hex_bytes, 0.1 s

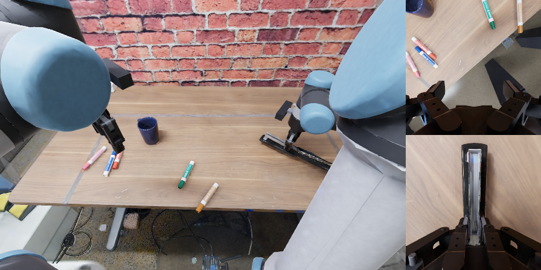R 337 582 487, 0 100 -1, 61 1 79, 14. L -222 333 298, -1 100 0, 72 1 -69, 85. Camera 639, -1 73 68, 100 1 0

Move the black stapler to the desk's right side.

80780080C800800800FF5800800800800800800004
